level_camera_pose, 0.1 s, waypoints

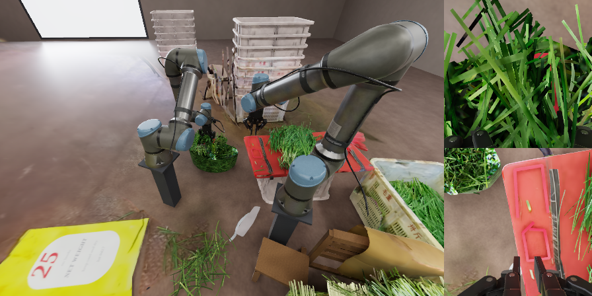R 181 604 844, 2 100 0, 100 -2 -9, 20. L -124 918 1177, 0 100 0, 92 0 -40, 70. Camera 745, 0 65 76, 100 0 0
R545651461502600500600498491020 L469729544500600500592500460070

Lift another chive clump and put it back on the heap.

R545651461502600500600498492020 L470729544500600500592500460029
